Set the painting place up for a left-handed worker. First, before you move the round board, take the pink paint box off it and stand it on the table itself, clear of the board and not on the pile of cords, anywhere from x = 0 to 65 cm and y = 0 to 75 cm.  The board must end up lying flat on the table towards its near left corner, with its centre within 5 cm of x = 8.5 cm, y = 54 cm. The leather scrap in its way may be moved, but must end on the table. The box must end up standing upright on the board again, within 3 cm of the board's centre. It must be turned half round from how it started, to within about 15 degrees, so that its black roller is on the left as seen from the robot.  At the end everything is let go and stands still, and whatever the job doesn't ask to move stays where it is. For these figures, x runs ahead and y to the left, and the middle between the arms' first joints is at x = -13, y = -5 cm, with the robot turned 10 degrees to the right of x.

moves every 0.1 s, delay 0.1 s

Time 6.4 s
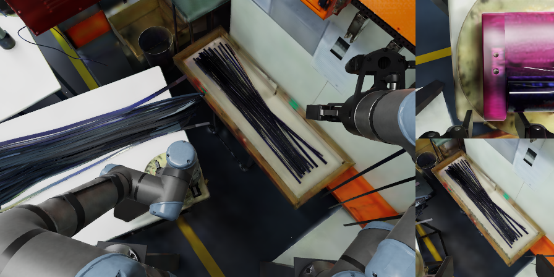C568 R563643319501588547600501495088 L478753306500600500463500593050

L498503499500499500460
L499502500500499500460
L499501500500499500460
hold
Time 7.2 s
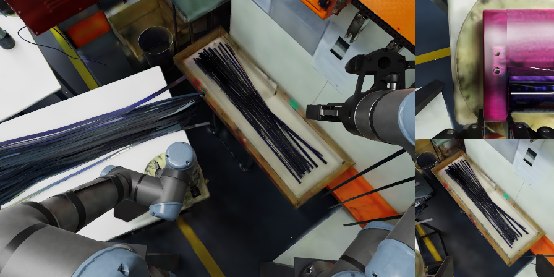C568 R563643319501588547600501495088 L477754306500600500463500593023

L500500500500500500476
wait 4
L500494499
L500488499
L500487499
L500482501
L501480502
L501482502
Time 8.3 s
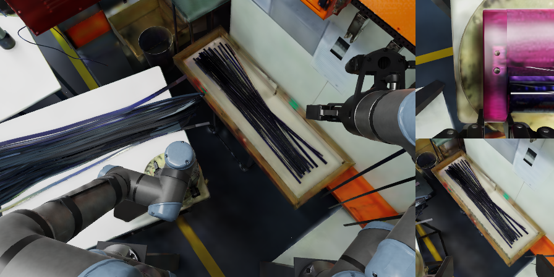C568 R563643319501588547600501495088 L477752305500600500462500593023

L501486501
L501491501
L501494501
L501497501
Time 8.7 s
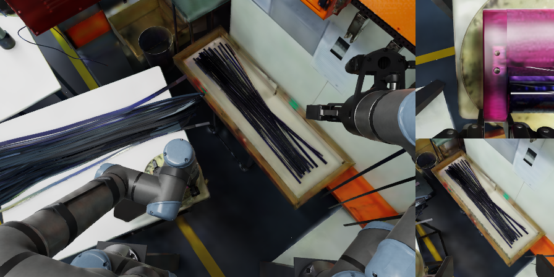C568 R563643319501588547600501495088 L477748306500600500462500593023

L501498501
L501498501
hold
hold
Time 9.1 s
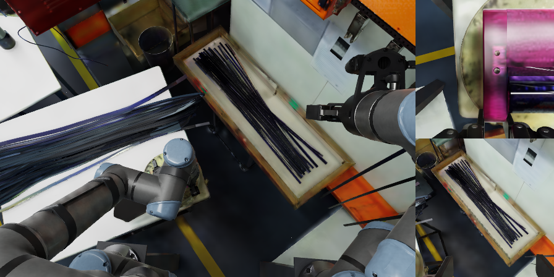C568 R563643319501588547600501495088 L477748306500600500462500593023

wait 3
L497500508
L490499531
L476497566
L454497605
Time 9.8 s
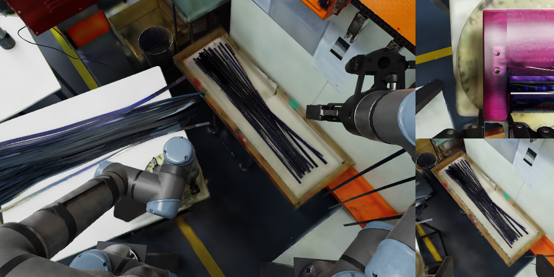C568 R563643319501588547600501495088 L477747308500600500463500593023

L457497593
L432499617
L444500588
L414503611
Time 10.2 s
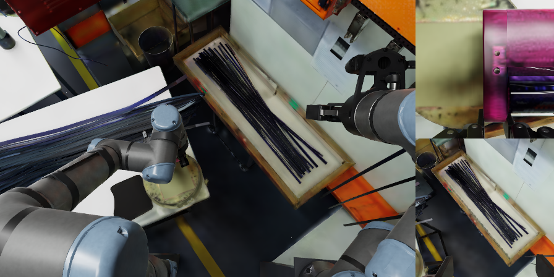C568 R563643319501588547600501495088 L466746332500600500463500593023

L430503585
L394507605500499500490
L414507579
L377512593
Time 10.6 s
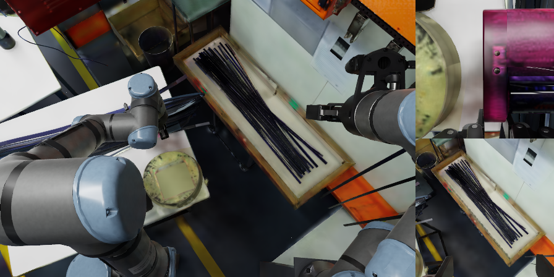C568 R563643319501588547600501495088 L445747359500600500463500593023

L402511569
L367516575
L396513554
L368517555499499500490
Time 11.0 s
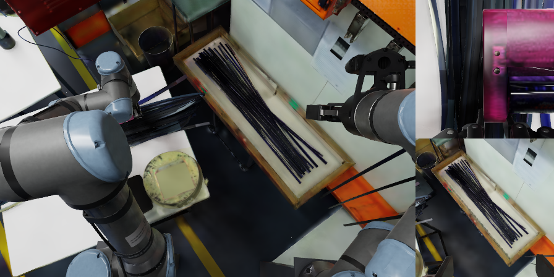C568 R563643319501588547600501495088 L422749375500600500462500593023

L399514538
L381517536
L382518528
L395517521
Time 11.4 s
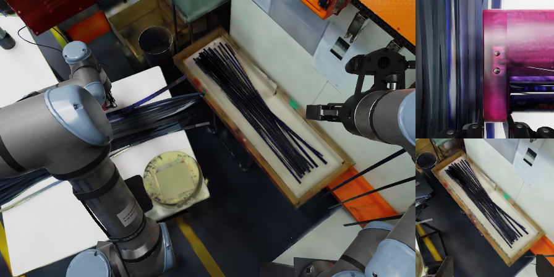C568 R563643319501588547600501495088 L395753387500600500462500592023

L423513513
L452509507
L474506503
L487503501
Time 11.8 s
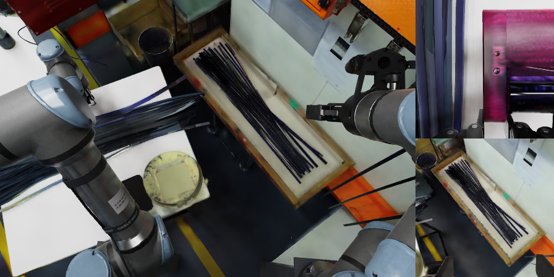C568 R563643319501588547600501495088 L374756391500600500462500592023

L494502500
hold
L503500499
L505500499
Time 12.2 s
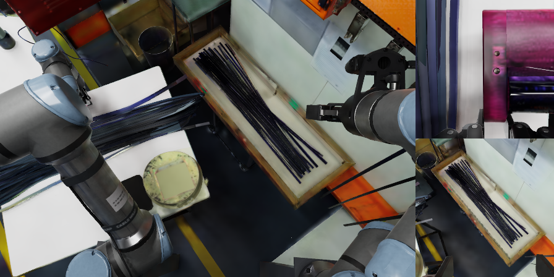C568 R563643319501588547600501495088 L371757391500600499461501592023

L505499499
L505499499
L504499500
L502498500
hold
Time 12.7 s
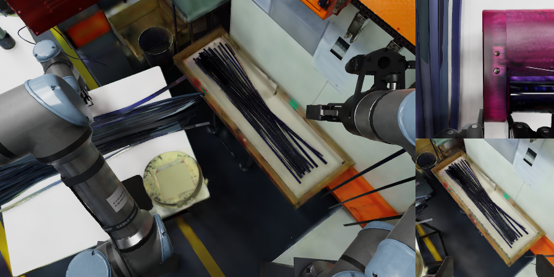C568 R563643319501588547600501495088 L372757391500600499461501592023

hold
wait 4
L499504499
L500508498
L500511498
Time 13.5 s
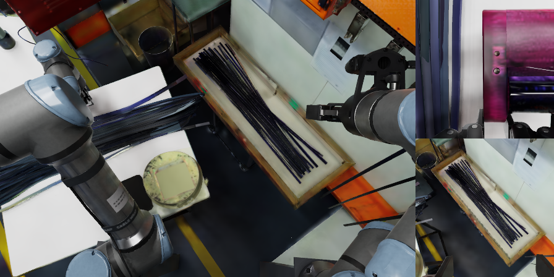C568 R563643319501588547600501495088 L372756391500600500461500592023

L501514496
L502515496
L502514496
L502513496
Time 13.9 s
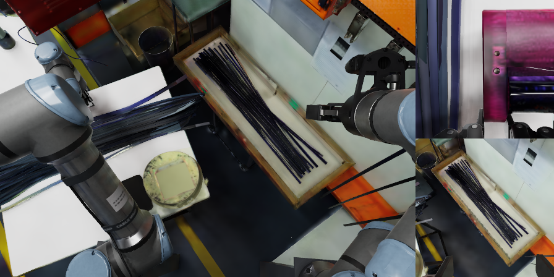C568 R563643319501588547600501495088 L372759391500600500461500592023

L501512497
L501511497
L501510498
L501510498
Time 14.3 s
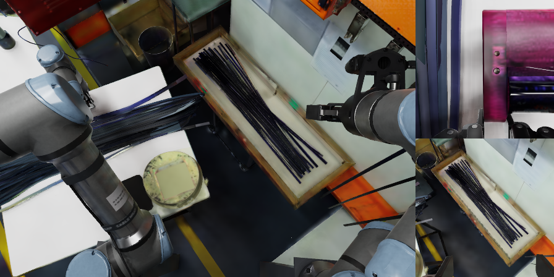C568 R563643319501588547600501495088 L372761390500600500461500592023

L501509499
L501509499
L501508499
L501508499
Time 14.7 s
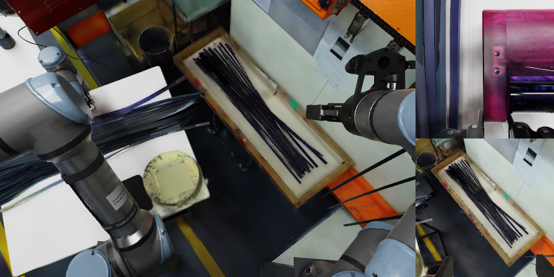C568 R563643319501588547600501495088 L372763390500600500461500592023

L501507498
L501507498
L501507498
L501507499
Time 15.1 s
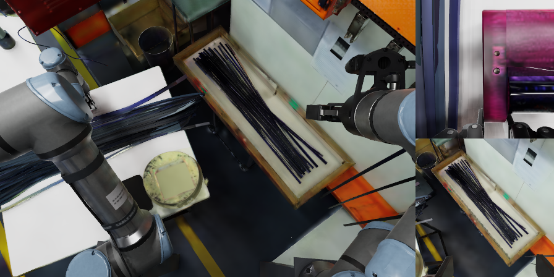C568 R563643319501588547600501495088 L372764390500600500461500592023

L500507499
L500507499
L500506499
L500506499
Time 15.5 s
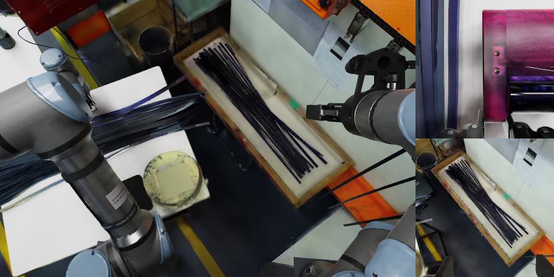C568 R563643319501588547600501495088 L373765390500600500461500592023

L501506499
L501505499
L501505499
L501504499
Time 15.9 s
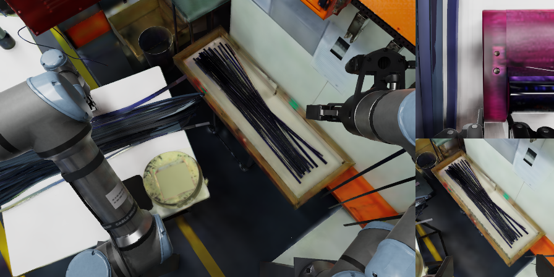C568 R563643319501588547600501495088 L372766390500600500461500592023

L501503499
L501503499
L501503499
L501502499
L501502499
hold
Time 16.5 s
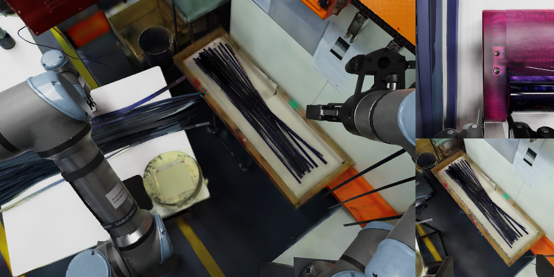C568 R563643319501588547600501495088 L373767390500600500461500592023

hold
L500501499500499500517
L500500499500499500517
L500500499500499500517
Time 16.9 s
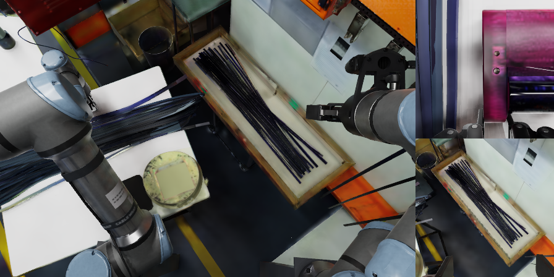C568 R563643319501588547600501495088 L373767390500600500461500592023

L500500499500500500517
L500500499500500500515
hold
hold
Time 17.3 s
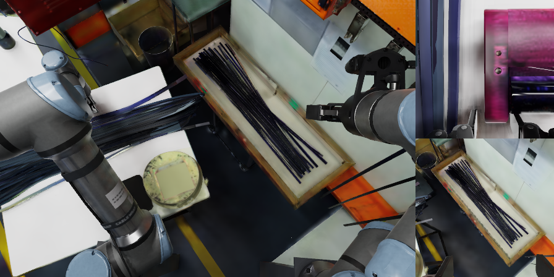C568 R563643319501588547600501495088 L373767389500600500461501592040

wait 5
L501493502
L503488502
L505483503
L506479503
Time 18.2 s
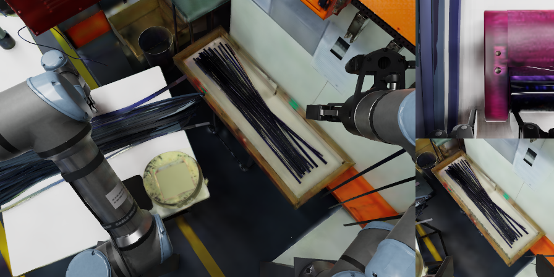C568 R563643319501588547600501495088 L373766389500600500461500592040

L506477503
L505477502
L504476502
L504476502
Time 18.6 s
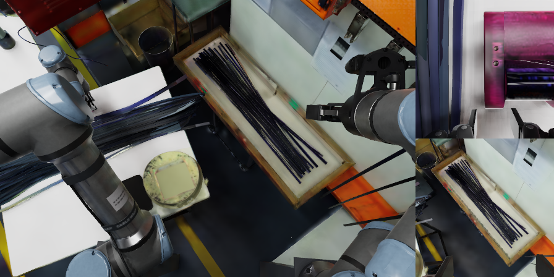C568 R563643319501588547600501495088 L374761390500600500461500592040

L504476502
L503481501
L503487501
L502493501
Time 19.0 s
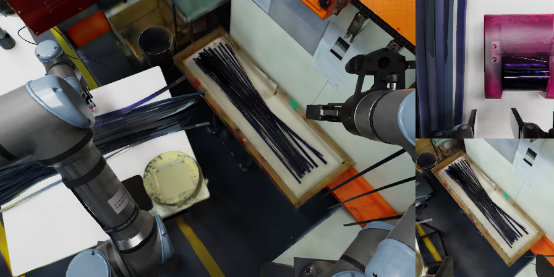C568 R563643319501588547600501495088 L374755390500600500461500592040

L502496501
L501498501
hold
hold
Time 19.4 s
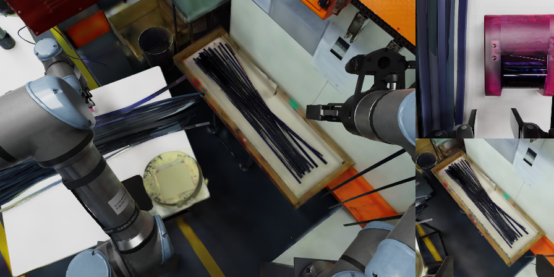C568 R563643319501588547600501495088 L375754390500600500461500592040

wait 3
L502500496
L506498486
L513494470
L521491451
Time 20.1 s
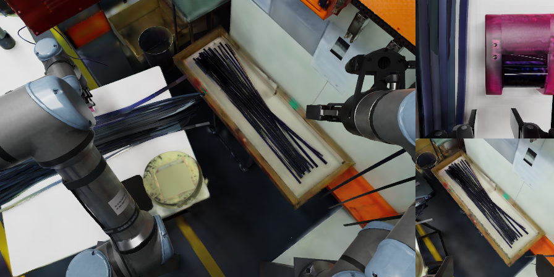C568 R563643319501588547600501495088 L376753389500600500461500592040

L529488431
L538487412
L546489396
L554492384
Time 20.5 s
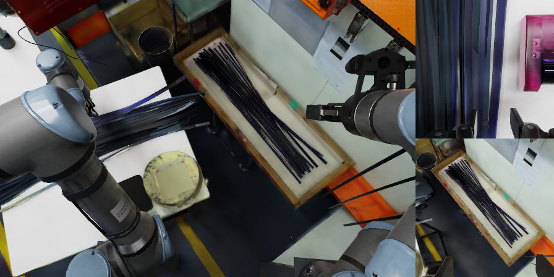C568 R563643319501588547600501495088 L383750372500600500461500592040

L543495408
L547499403
L550503400
L554506394500499500500
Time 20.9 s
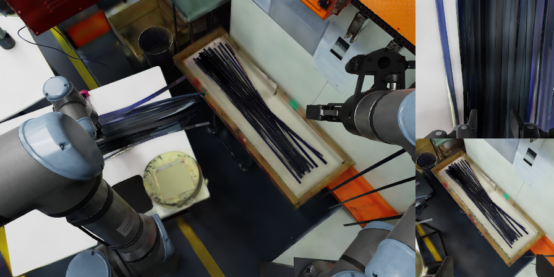C568 R563643319501588547600501495088 L393749350500600500461500592040

L556509392
L553512399
L546512414
L535511435
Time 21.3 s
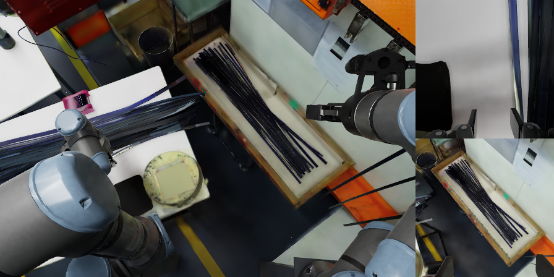C568 R563643319501588547600501495088 L406750326500600500460500592040

L523508458
L514505475
L507503487
L503502493
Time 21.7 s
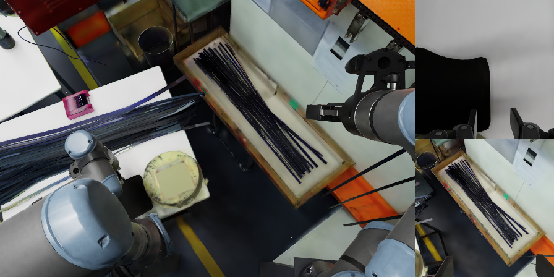C568 R563643319501588547600501495088 L413752313500600500460500592040

L501501497
L501501498
hold
hold
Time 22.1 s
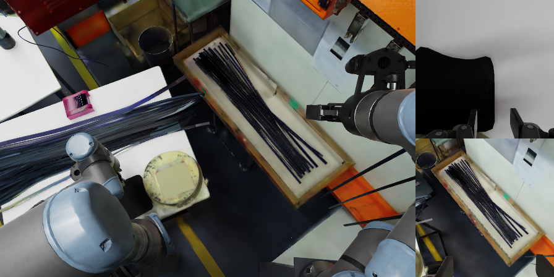C568 R563643319501588547600501495088 L414753312500600500460500592040

hold
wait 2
L499506500500500500512
L498511499500500500512
L497516498500500500512
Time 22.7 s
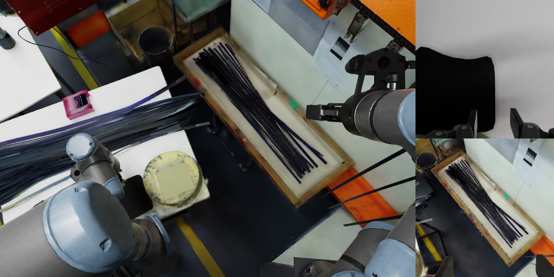C568 R563643319501588547600501495088 L414753312500600500460500592040

L497518498500500500512
L497518498500500500514
L498518498500500500511
L498517498500500500511
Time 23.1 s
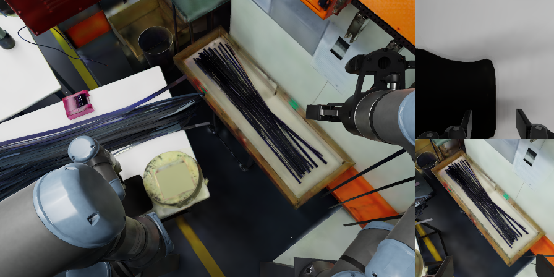C568 R563643319501588547600501495088 L413757312500600500460500592052

L498515499500500500511
L499514499
L499513499
L499511499
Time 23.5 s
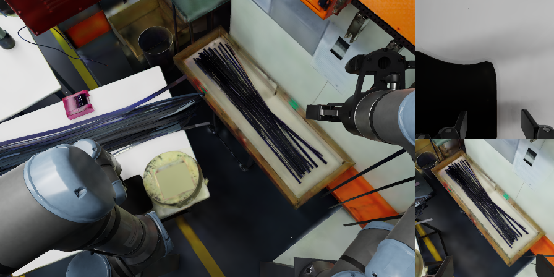C568 R563643319501588547600501495088 L412761312500600500460500592062

L499510499
L499509499
L500508499
L500507500
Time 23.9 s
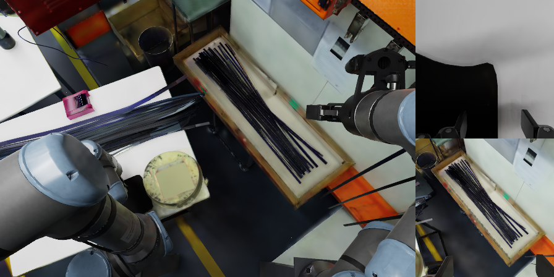C568 R563643319501588547600501495088 L412763311500600500460500592062

L500507500
L500506500
L500506500
L500505500
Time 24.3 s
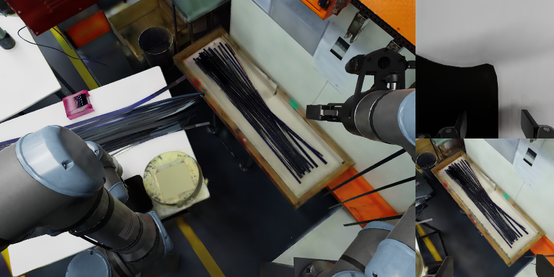C568 R563643319501588547600501495088 L412765311500600500460500592062

L500505500
L500505500
L500505499
L500505499
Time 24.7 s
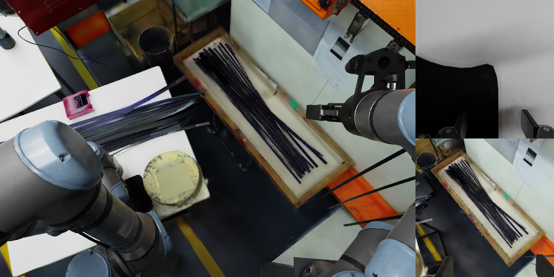C568 R563643319501588547600501495088 L412766311500600500460500592062

L500505499
L500504500
L500504500
L500504500
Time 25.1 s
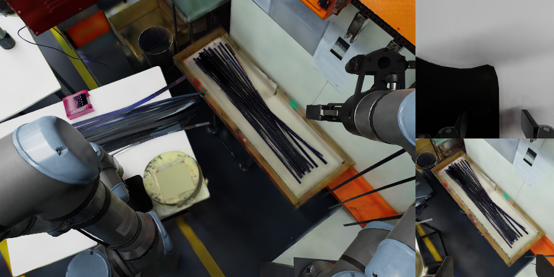C568 R563643319501588547600501495088 L412767311500600500460500592062

L500504500
L501504500
L501503500
L501502500500501500460
